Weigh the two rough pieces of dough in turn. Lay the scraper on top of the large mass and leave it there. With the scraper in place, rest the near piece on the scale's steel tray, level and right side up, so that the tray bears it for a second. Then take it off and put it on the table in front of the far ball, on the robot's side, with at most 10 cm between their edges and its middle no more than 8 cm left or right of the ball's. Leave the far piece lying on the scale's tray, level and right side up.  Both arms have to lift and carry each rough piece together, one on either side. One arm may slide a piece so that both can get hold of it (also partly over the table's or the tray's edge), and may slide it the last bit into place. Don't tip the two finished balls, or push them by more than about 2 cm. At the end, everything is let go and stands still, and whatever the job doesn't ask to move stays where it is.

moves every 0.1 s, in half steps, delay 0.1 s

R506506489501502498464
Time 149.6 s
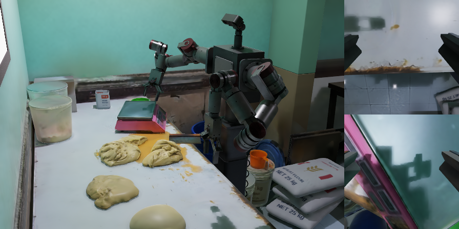C520 R460682808471595490415480549082e478639861 L541680588497600500467499595082e579635562

R510512478501504496464
R523524449505506491473
R536534428507510486492e452518390
R546540406506510483500e456510383
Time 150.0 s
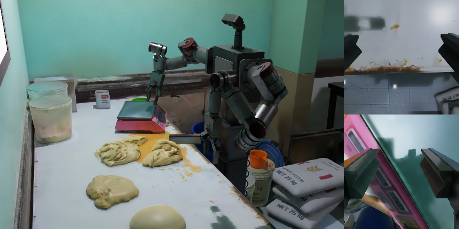C520 R465687800478598496417484553046e473642847 L541680588497600500467499595082e579635562

R551544399509510482500
R554544407506518485500
R558542419500528489500
R562538438496540494500
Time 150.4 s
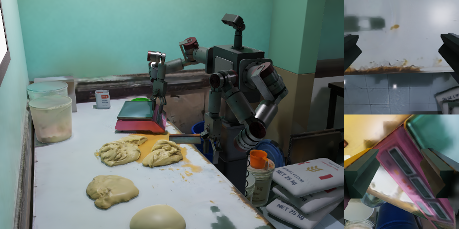C520 R476696781489599502425491565046e471647826 L541680588497600500467499595082e579635562

R561534450492548499500e518524451
R563534457491550501500e524528458
R562530461490552503500
R563532462490552505500
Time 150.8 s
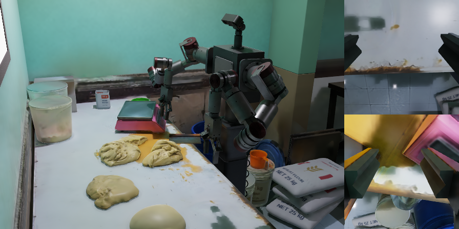C520 R488702773489599500457495590046e476653815 L541680588497600500467499595082e579635562

R565532463490554505500
R558528466492546505500
R550524470493540506500
R536516477497528503500
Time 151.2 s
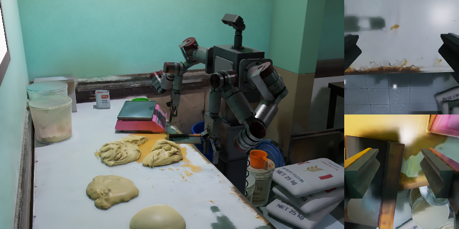C520 R500708766484599499493500600046e482658806 L541680588497600500467499595082e579635562

R523510483497516501500
R510506491499508502500
R503502497e493494495
Re492494499
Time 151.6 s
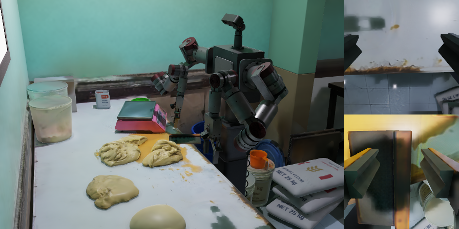C520 R503710765483599500499499600046e485659802 L541680588497600500467499595082e579635562

hold
hold
hold
R504514501498502506500
R509526504498502512500
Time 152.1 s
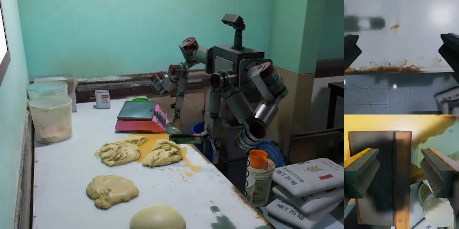C520 R503710765481598500500500600046e486660801 L541680588497600500467499595082e579635562

R517548506500500522500
R522564504500500530500e539526481
R519558501499498525500e537522486
R509546499501496520500
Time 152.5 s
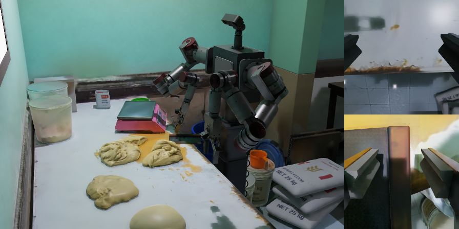C520 R506721766464593500500501600046e491663800 L541680588497600500467499595082e579635562

R504530500500500511500
R504516500
R502506501
Re510508508
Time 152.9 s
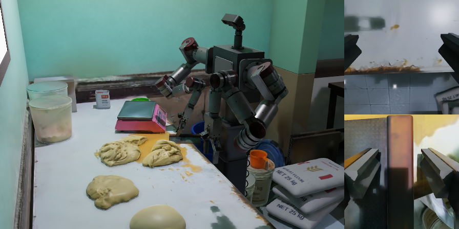C520 R506725765460591500500500600046e494665799 L541680588497600500467499595082e579635562

Re508508507
hold
hold
hold
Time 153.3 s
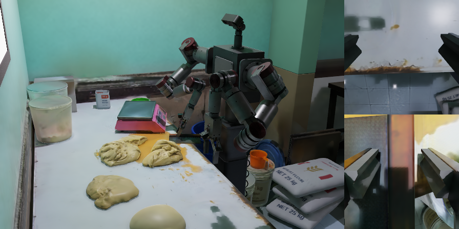C520 R506726765460592499500501600046e495666800 L541680588497600500467499595082e579635562

R500502500
R500504500
R500504500
R500504500
R500506500e514512514
R500506500e518514515
R501506503
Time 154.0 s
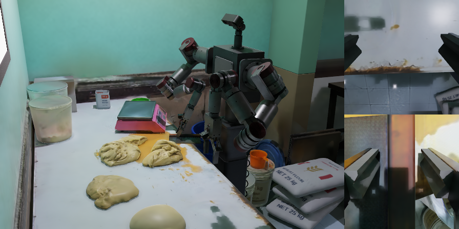C520 R506727765460591499500501600046e496667802 L541680588497600500467499595082e579635562

R500504500
R500500500
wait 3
R500498500
R500494500
hold
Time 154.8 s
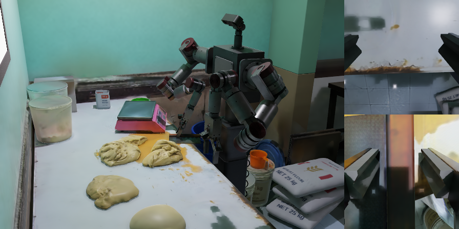C520 R506727765460591500501501600046e497668802 L541680588497600500467499595082e579635562

hold
hold
hold
R500498500500500500460
R500496500500500500460
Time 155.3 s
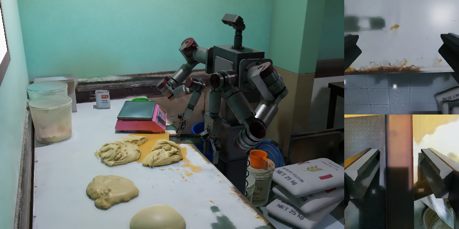C520 R506726765460591499501501600035e497668802 L541680588497600500467499595082e580634561

R499498502500500500466 Le516474480
R500498500500500500469 Le522466476
R500496500500500500469 L500498494
R500498500500500500470e512508507
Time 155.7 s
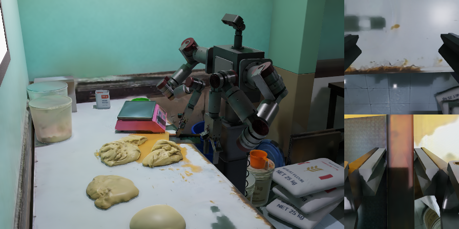C520 R506726766460591500501501600032e497668802 L541680588497600500467500594082e581631559

R496488500e511506504 L489506511499506502468e509472486
R493478502 L478508518499510502468e503468486
R481456499 L455514530498520506477
R469438497 L433522547498532510494
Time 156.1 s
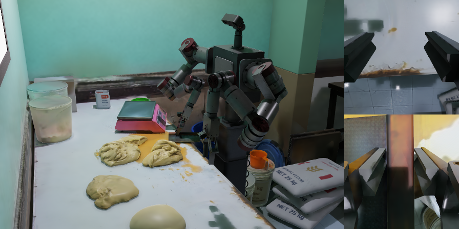C520 R505721766461592501502500600032e494664800 L536681591495600498476500597050e579630560

R446422480500492504490 L413528566500540513500
R431414468500488504490 L402532574499544515500
R416422449499486504490 L398534577501546515500
R408432438499484504490 L401534576503546516500
